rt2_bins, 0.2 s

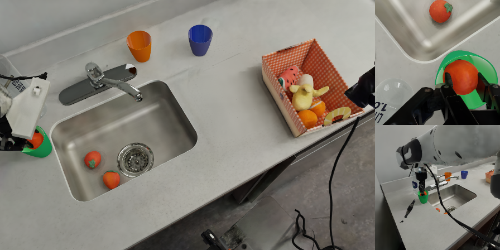R 686 123 77, -1 -1 -100, -70 71 0, 36. Camera 197 -2 769, 34 -28 -90, -63 -78 0

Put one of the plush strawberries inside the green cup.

0 129 127 128 127 128 129 112
